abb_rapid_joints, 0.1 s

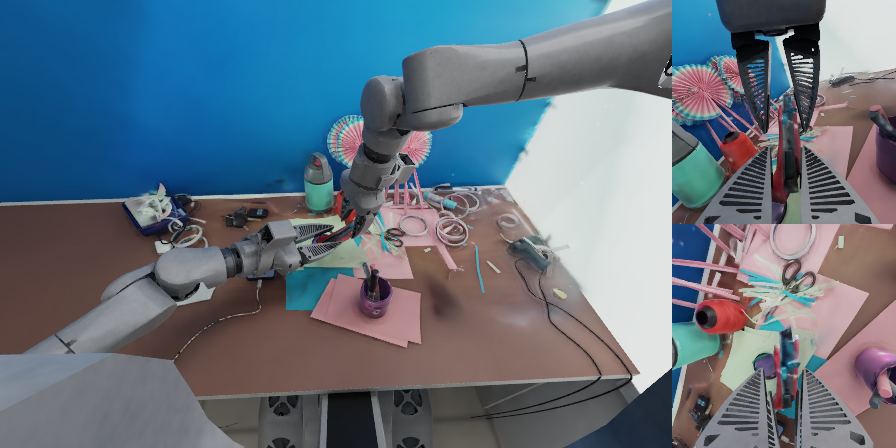R joints 26 -36 -108 -120 -155 53 -46, 333 -10 137, 18 16 -97, -88 -42 -23, 49. L joints 89 51 14 -118 -15 2 -26, 314 35 114, 54 -77 -35, -84 -45 -29, 37. Base. Head 0 48. Camera -114 26 627, 68 0 -74, 0 -100 0
T_ROB_R: MoveAbsJ [26.4,-35.6,-108.0,-120.2,-155.0,52.8,-45.7], vmax, fine, tool0;
T_ROB_R: g_MoveTo 49.4;
T_ROB_L: MoveAbsJ [89.1,51.1,14.2,-118.2,-14.7,1.7,-26.0], vmax, fine, tool0;
T_ROB_L: g_MoveTo 36.9;
Set_base [0.0,0.0,0.0];
Set_head [0.0,47.5];

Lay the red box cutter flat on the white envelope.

T_ROB_R: MoveAbsJ [27.1,-35.9,-107.8,-121.0,-155.0,52.8,-46.5], vmax, fine, tool0;
T_ROB_R: g_MoveTo 50.2;
T_ROB_L: MoveAbsJ [90.0,51.4,13.5,-117.7,-14.8,0.4,-26.4], vmax, fine, tool0;
T_ROB_L: g_MoveTo 0.0;
